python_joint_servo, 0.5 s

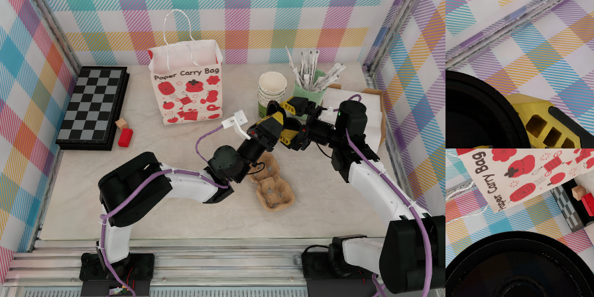R joints 6 68 40 12 -49 98, 332 -147 253, 56 80 -20, -40 5 -91, 72. L joints -60 112 58 74 -18 -56, 313 -128 286, 72 -61 31, -51 -17 84, 23. Camera -171 2 949, 51 1 -86, 0 -100 -1
right.servo_j([0.096, 1.192, 0.693, 0.202, -0.851, 1.713])
right.gripper.move(0.072)
left.servo_j([-1.048, 1.958, 1.007, 1.291, -0.321, -0.980])
left.gripper.move(0.023)

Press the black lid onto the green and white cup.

right.servo_j([0.011, 1.232, 0.760, 0.066, -0.899, 1.539])
right.gripper.move(0.068)
left.servo_j([-1.022, 1.805, 0.793, 1.340, -0.280, -0.966])
left.gripper.move(0.024)
